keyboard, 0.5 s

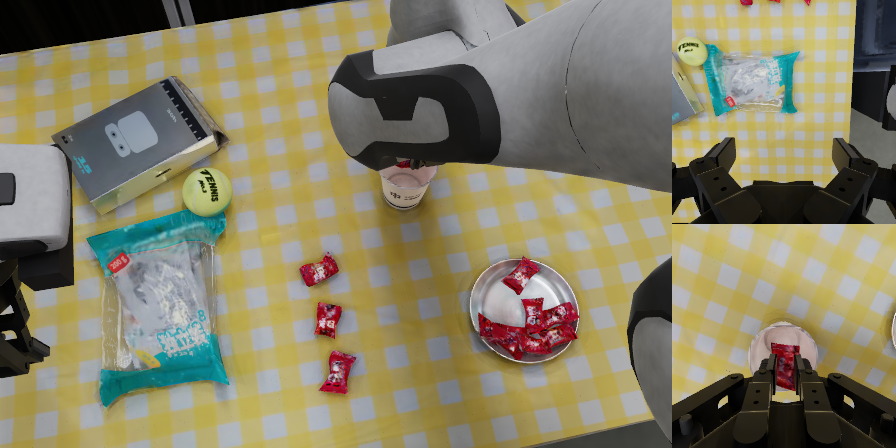R 96 764 439, 1 100 -2, 55 -2 -83, 15. L -248 559 181, 2 100 2, 16 1 -99, 85. Camera 880, 0 91 41, 100 0 0

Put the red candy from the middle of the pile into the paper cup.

R> f19 s1 x15
